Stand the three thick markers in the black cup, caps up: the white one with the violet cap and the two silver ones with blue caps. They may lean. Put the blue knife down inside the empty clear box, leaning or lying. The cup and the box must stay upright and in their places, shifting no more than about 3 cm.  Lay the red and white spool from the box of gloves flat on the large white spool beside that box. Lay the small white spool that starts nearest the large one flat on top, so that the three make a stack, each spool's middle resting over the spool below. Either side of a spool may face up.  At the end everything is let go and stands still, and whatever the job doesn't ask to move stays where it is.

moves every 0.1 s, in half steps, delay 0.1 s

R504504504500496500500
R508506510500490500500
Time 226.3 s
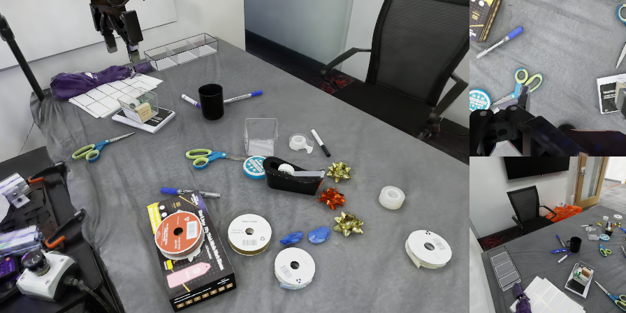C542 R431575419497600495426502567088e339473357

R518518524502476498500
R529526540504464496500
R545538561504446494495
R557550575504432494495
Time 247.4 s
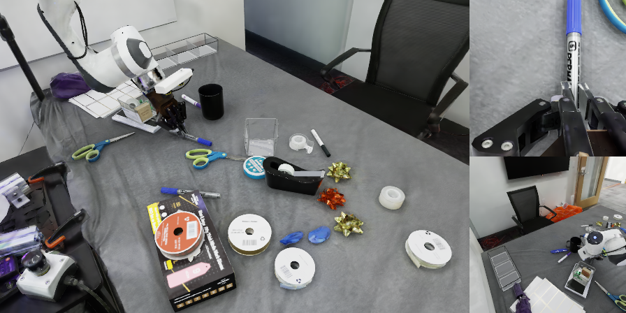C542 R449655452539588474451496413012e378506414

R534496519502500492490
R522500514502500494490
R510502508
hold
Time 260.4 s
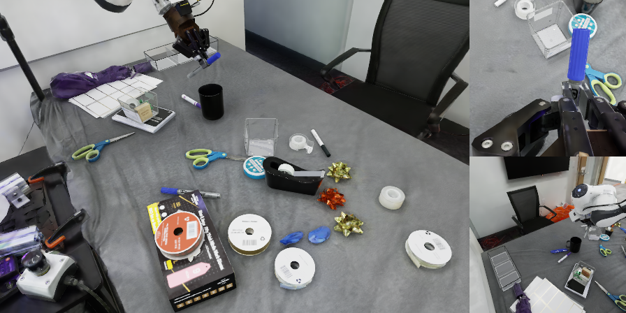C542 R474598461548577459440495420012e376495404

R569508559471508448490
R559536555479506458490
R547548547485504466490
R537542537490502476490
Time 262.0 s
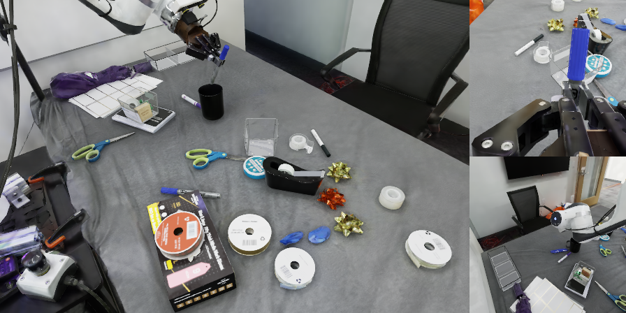C542 R483603471566551445436500423012e377514421

R498496498
R498496498
R496498498
R496500498
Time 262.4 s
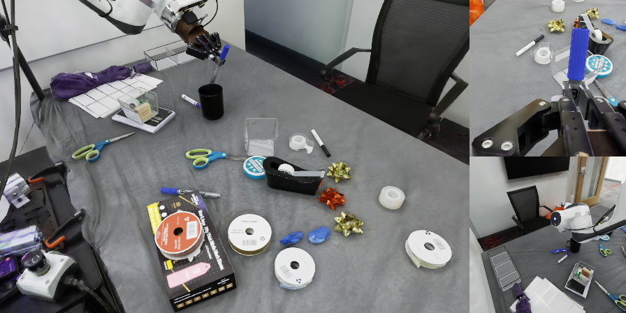C542 R483603471566551445436500424012e377514421

R496500498
R496500496
R498500496
R498500496
R498500496
R498500496
R498498496
R498498496
R498498496
R496500498
R496500498
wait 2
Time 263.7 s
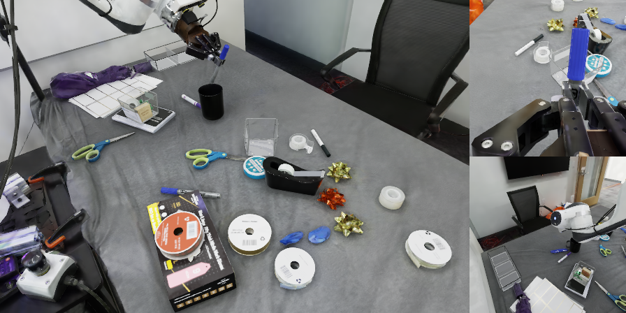C542 R483603471565552445435500424013e377514421

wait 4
R502506502
R500510504
R500524508
R498538512
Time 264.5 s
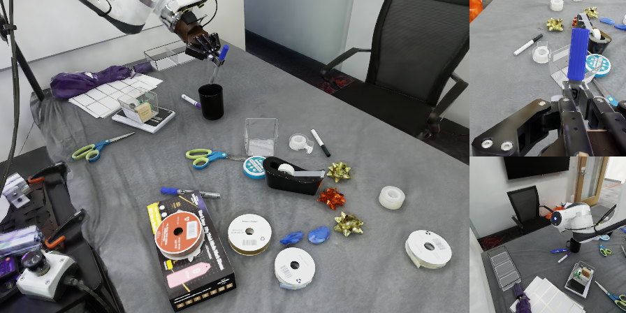C542 R483603471565552444436499424013e377514421

R496558516
R496576520
R494586524
R496590528
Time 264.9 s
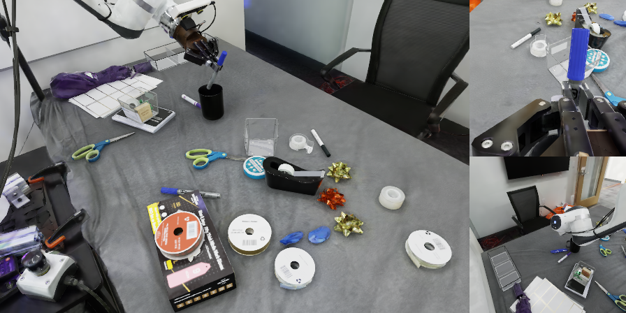C542 R480608471565552444436497423013e378515422

R496584530504500496490
R498578530504500494490
R502562530506500494490
R504552528506500494490
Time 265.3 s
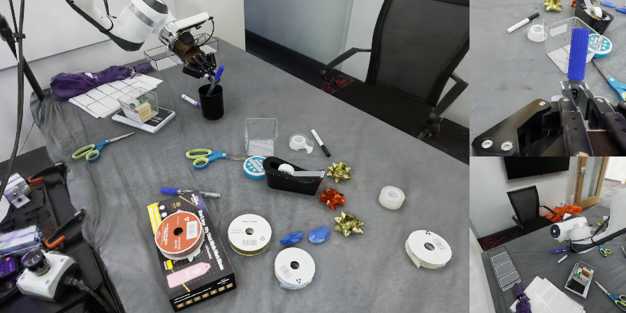C542 R477619471564552444436496423013e378520424

R508538526506500494490
R510532524504500494490
R510524524504500494490
R512520524504500494490
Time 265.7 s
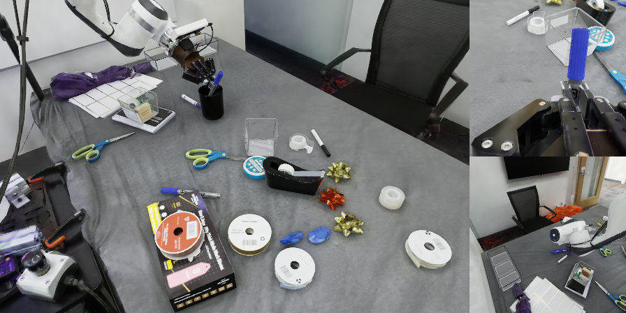C542 R477624472564552444436496423013e378523425

R512516522506500494490
R512514522506502494490
R512514520504502494490
R512514520504500494490
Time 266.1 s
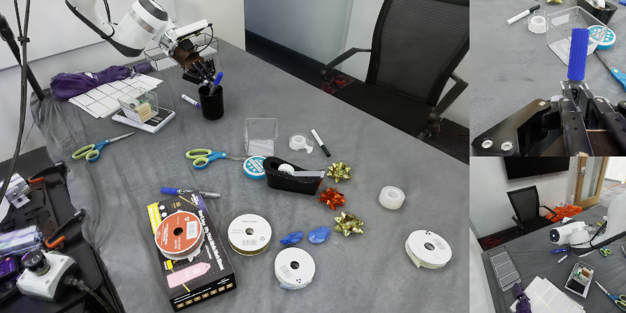C542 R477624473564552444436497423013e378524426

R510514516504500494490
R508512512
R506504508
R506498504
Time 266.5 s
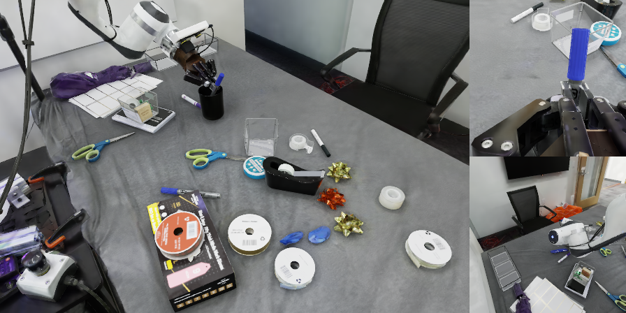C542 R477626475565552445436499423013e379526427

R504496500
R500496498
R498498496
R498498496
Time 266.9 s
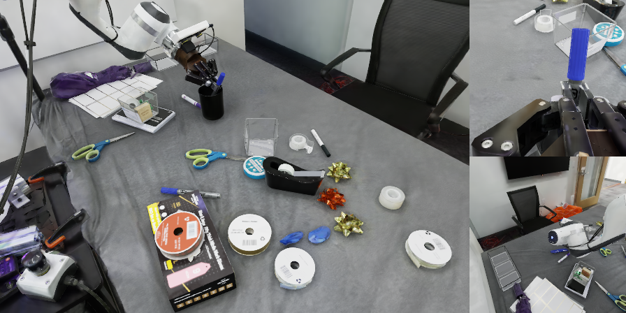C542 R478626475566551445436500423013e379527427

R496498496
R496498498
R496498498
R496498496
R496498496
R496498496
R496500496
R496498496
R496498496
R498498498
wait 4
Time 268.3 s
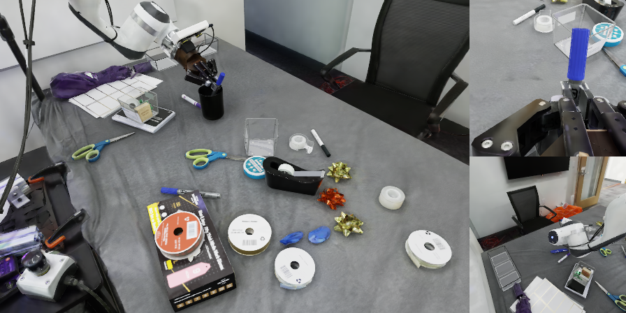C542 R478626475566551445436500423013e378527427

hold
hold
hold
R498502500500500502518
R498500500500500502518
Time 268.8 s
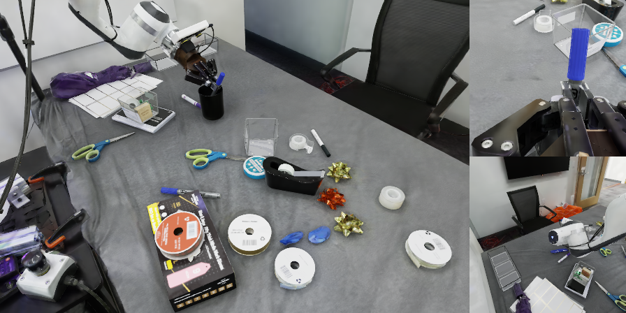C542 R478626475566552445436500423013e378526427

R498500500500500502518
R498500500500500502510
R494496504
R490492508
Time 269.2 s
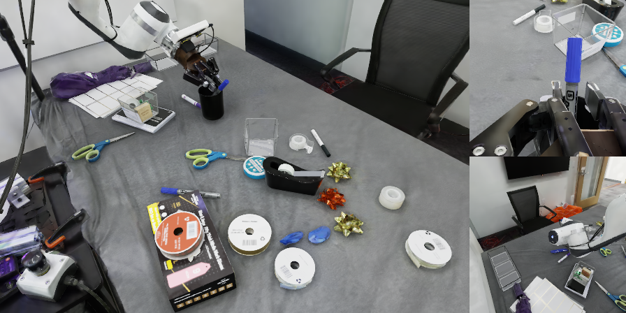C542 R478625475566552445436500423031e378526427

R478478518
R468466525
R455460531506502506500
R449460533514504510500
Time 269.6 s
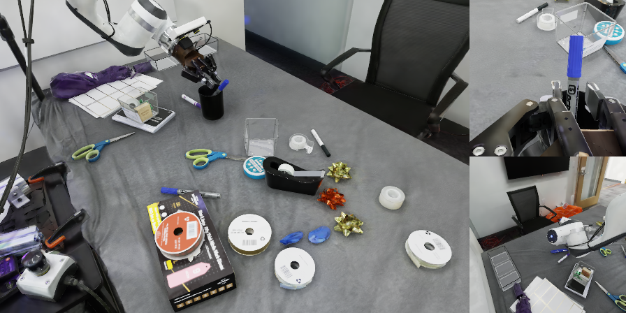C542 R476623478566553447437501422031e377524427

R443474535528506520506
R439488537538506529506
R437504543545504535508
R435512545551504539500
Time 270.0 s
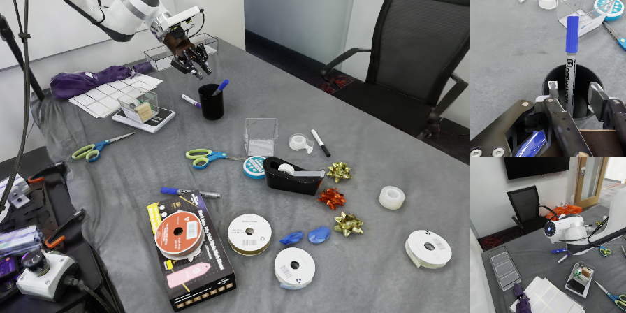C542 R467620486560566455436506424037e376518424

R435526545551504539507
R433538545551506541505
R439556539547506537506
R447572535543504535500
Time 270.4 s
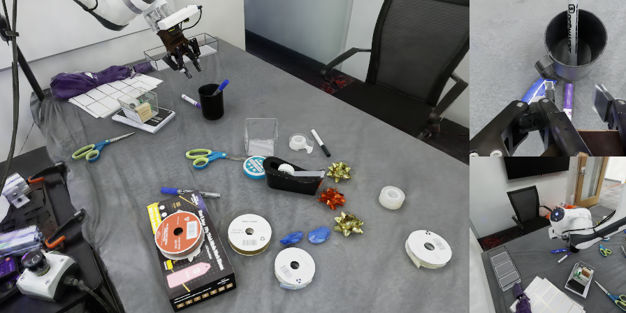C542 R457623495544586474432513428045e379511418

R464582523534504529500
R476584514524502522500
R492576508514502514500
R502570506508500508500
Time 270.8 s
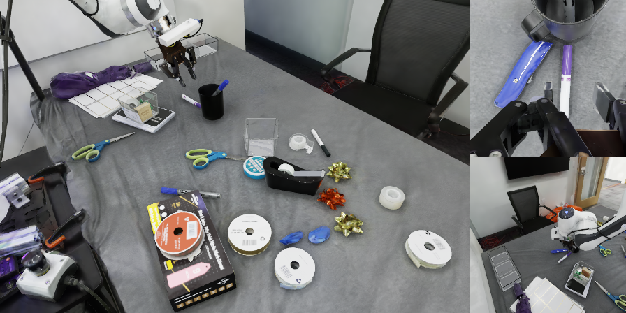C542 R451633498531594489429516431047e383511415

R508558508504500506500
R510550508
R512536508
R514524508
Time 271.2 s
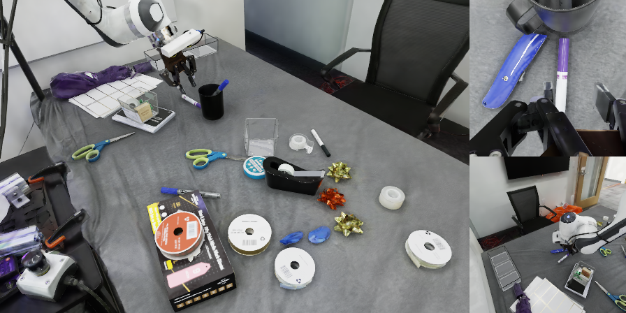C542 R450640498529595491429515431047e385513415

R516518510
R516516510
R516516510
R516516510
R514514510
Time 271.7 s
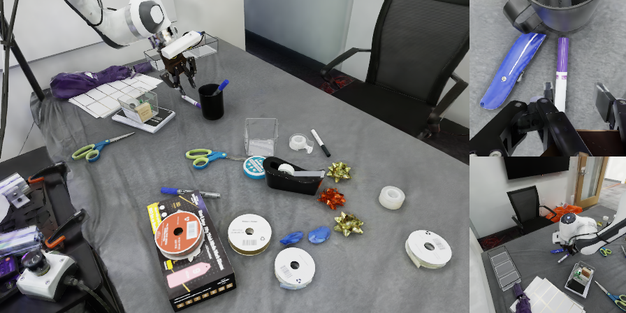C542 R450641498529595491429515432047e385514416

R512512510
R506508508
R502504506
hold
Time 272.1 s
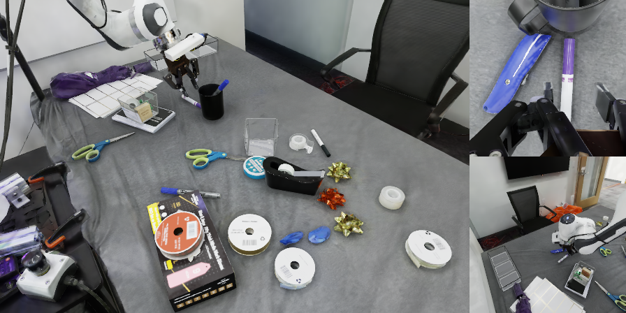C542 R452643499528596492428516432047e386516416

R498496500
R498496496
R498496494
R498496494
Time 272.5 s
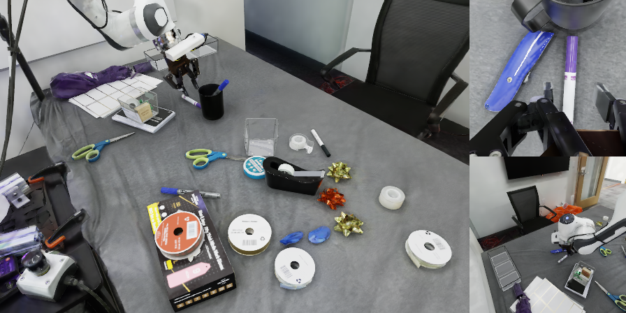C542 R452643500528596492428516432047e387517416

R498496494
R498496494
R498496494
R498496494
R498496494
R498496494
R498496494
R498496494
R498496494
R498498496
R496498496
R496500496
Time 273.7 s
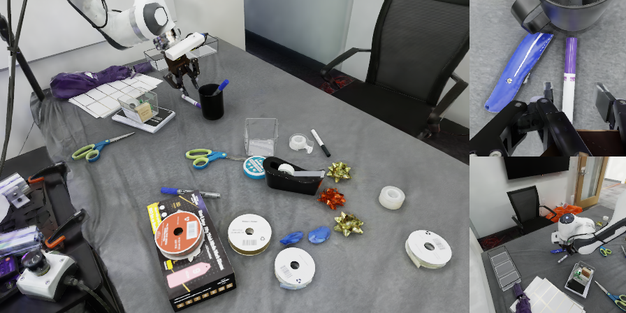C542 R452643499528596492428515432047e386517416

R498500498
hold
hold
hold
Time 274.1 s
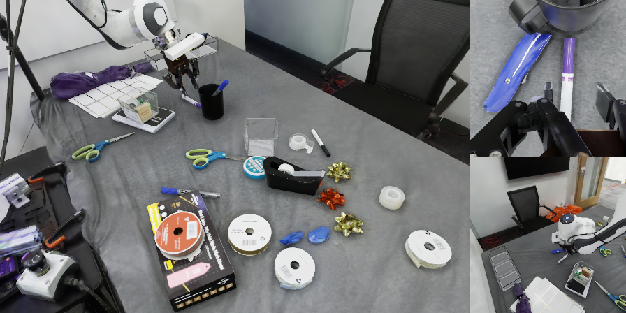C542 R451643499528596491428515432047e386516416

R504506498
R508510498500500502500
R510512496500500504500
R514514496
R516518498502500506500
R514520500502500506500
R514524504502500508500
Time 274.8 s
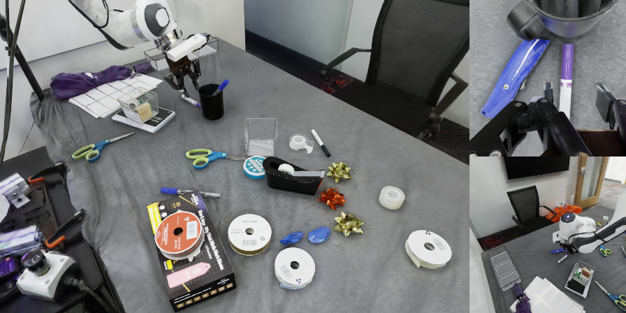C542 R453643497526596491428514432047e387516415

R514528506502500508500
R514528508502500508500
R516530512502500506500
R518530514502500506500
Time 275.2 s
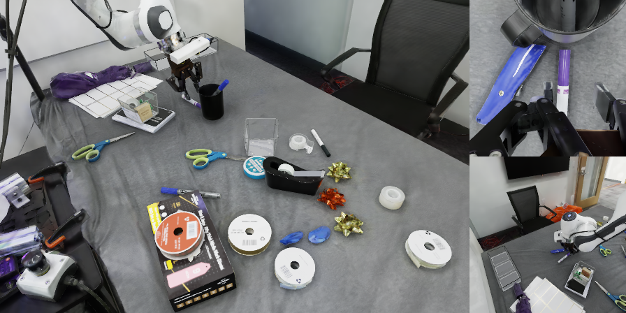C542 R454644495523597491428511432047e389517414

R520528516
R520530516502500506500
R520532516
R520530516
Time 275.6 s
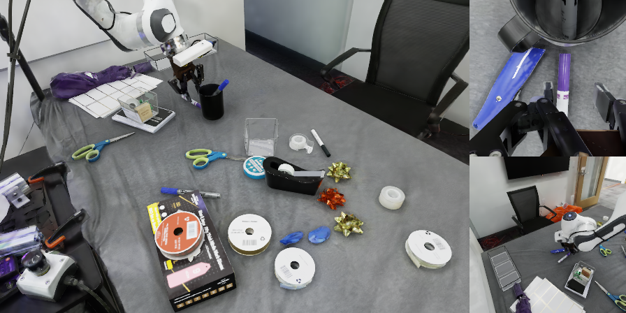C542 R455646494521597491427510432047e390518414

R520532518
R518534518
R516532518
R516534518
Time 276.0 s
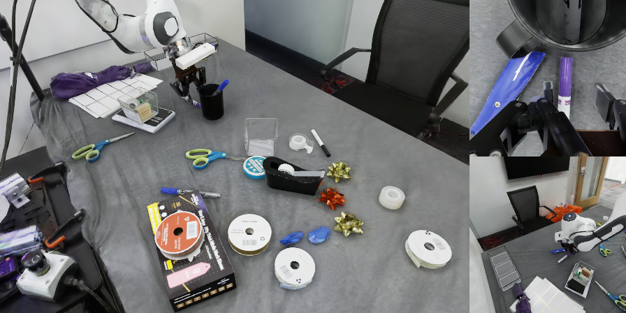C542 R456649494520598491427509432047e391520414

R516534518
R516532520
R516534520
R516534520
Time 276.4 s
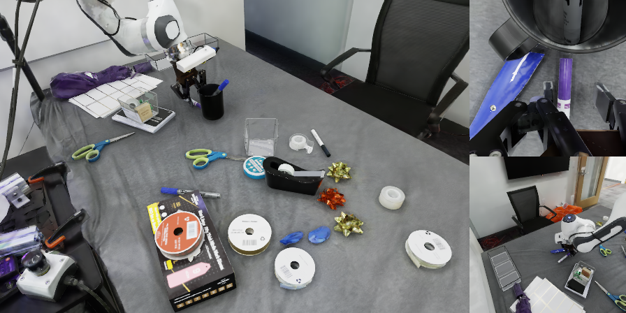C542 R456651494520598491427508432047e392522415

R516532520
R518532520
R518534522
R518530522
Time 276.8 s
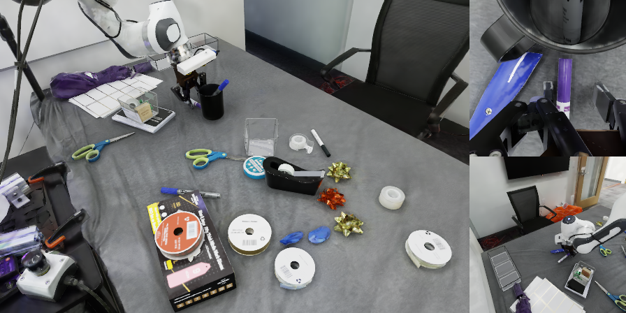C542 R456653494519598490427507432047e392523415

R518532522
R520534522
R520532522
R520534522
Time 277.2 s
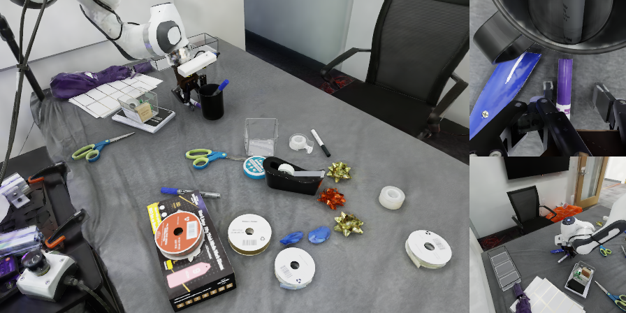C542 R455655493518598490427507432047e393525416

R520536522
R518536520
R500500500500500500500
hold
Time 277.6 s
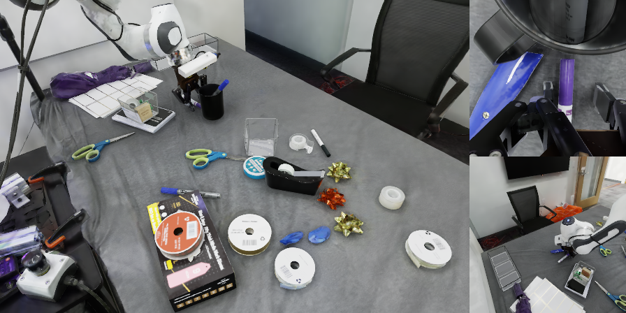C542 R456656494518598490427507432047e393525416

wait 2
R500500500500500500460
R500498500500500500460
R500500500500500500460
R500502500500500500466
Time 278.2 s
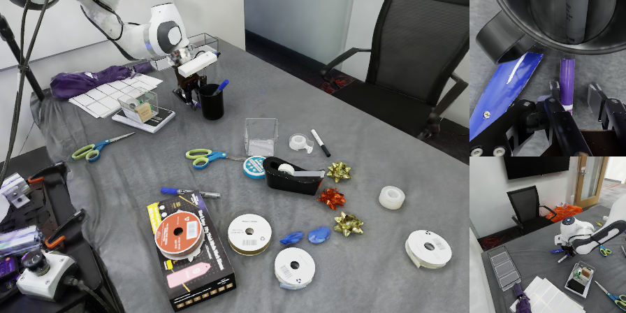C542 R456655494519598490427507432030e393525416

R500502500500500500475
R500502500500500500484
R496496500500500500487
R494488500500500500487
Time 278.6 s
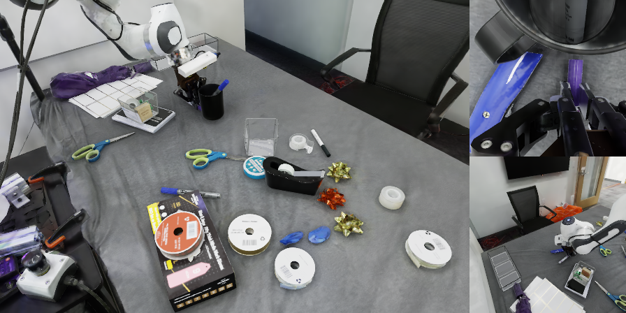C542 R456655494518598490427507432014e393525416

R482470498500500500487
R474452498
R462424495
R450402491
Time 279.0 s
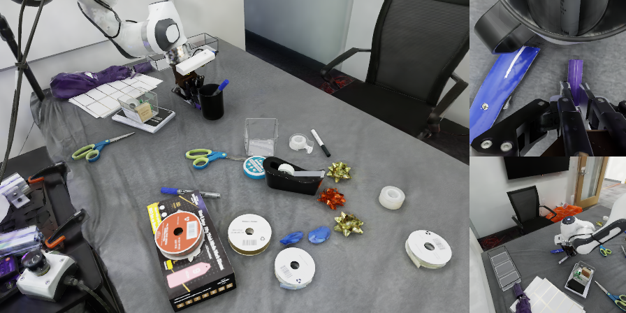C542 R453653494518598490427507432014e392522415

R444378491496500496490
R440362491492498494490
R446352495486492490490
R454348501480488486490
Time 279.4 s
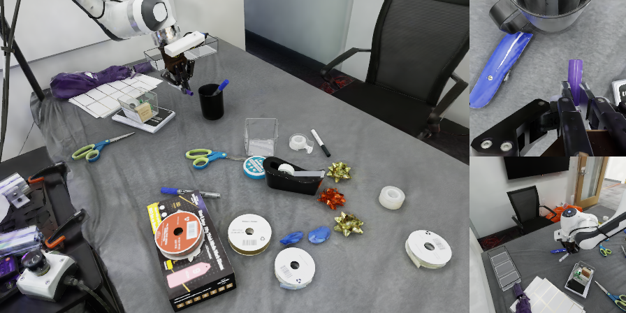C542 R447636495519597489429506430014e387511412

R482358494474488478490
R512368484468488471490
R551392467465490465490
R581410459465494459490
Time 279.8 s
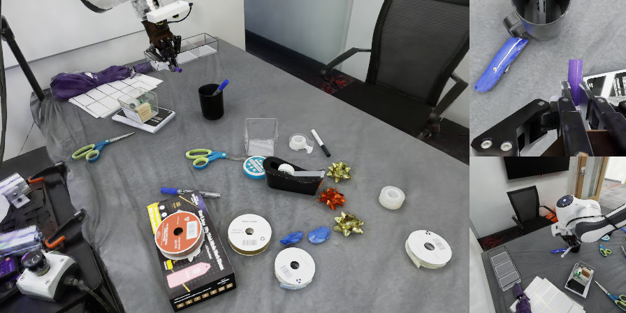C542 R442615493528593477434502425014e378501410

R601428456465498457490
R607440454467502455490
R607446458469502453490
R607450462469502451490
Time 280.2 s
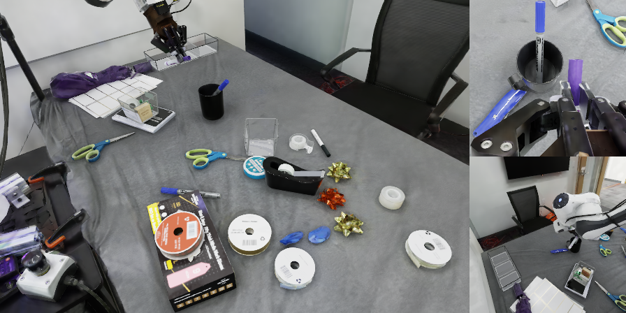C542 R454604482545581462436499423014e375500411

R603458468469500449490
R598464474469500447490
R588472481469498445490
R582478487467496445490
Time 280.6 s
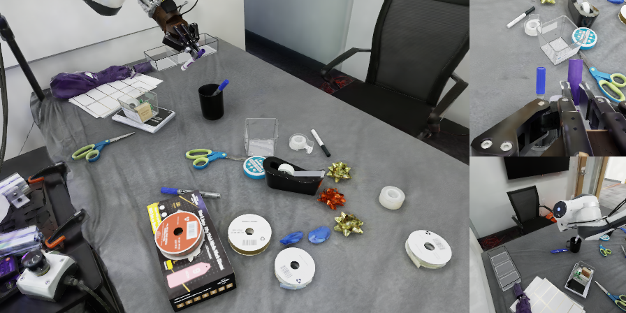C542 R467597472561561449436499423014e374502413

R568486497471494450490
R560492505473494454490
R544508515481494462490
R532520525487494468490
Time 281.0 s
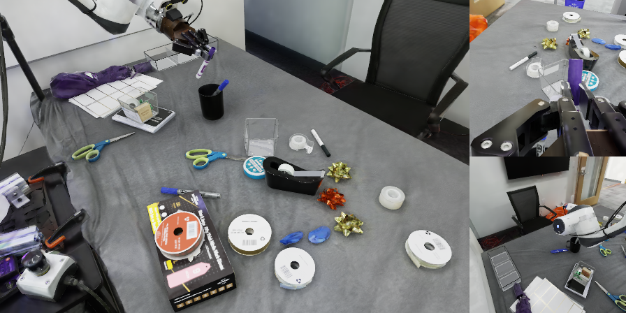C542 R476596467572539443438499421014e373507418

R520524530492496476490
R513520534496496482490
R513508534500498486490
R513498532502498486490
